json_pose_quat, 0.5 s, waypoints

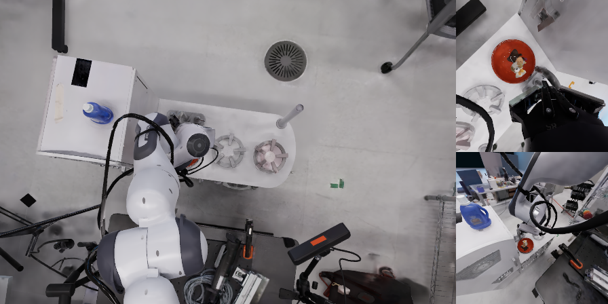R 651 187 140, 23 33 -92, 58 71 40, 0. Camera 470 -28 1474, 9 2 -100, 18 -98 0
{"arm": {"position": [0.651, 0.187, 0.140], "rotation": [0.057, 0.326, 0.923, 0.197], "gripper": 0.000}}

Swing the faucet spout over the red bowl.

{"arm": {"position": [0.632, 0.150, 0.217], "rotation": [0.051, 0.328, 0.929, 0.161], "gripper": 0.040}}
